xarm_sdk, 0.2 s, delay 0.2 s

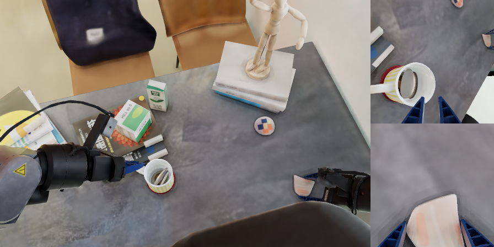R 208 -377 11, 38 49 -79, 79 -61 0, 58. L 352 80 198, 6 -71 -70, -56 -61 57, 15. Camera 141 15 902, 37 -10 -92, -26 -97 0
right.set_servo_cartesian([207.8, -376.9, 11.4, 179.7, -38.2, 52.3])
right.set_gripper_position(486)
left.set_servo_cartesian([351.9, 79.8, 197.8, 140.8, -25.8, -22.9])
left.set_gripper_position(123)

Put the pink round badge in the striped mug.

right.set_servo_cartesian([213.1, -348.7, 49.7, 180.1, -43.1, 52.2])
right.set_gripper_position(370)
left.set_servo_cartesian([352.1, 79.9, 198.0, 140.8, -25.9, -22.9])
left.set_gripper_position(135)
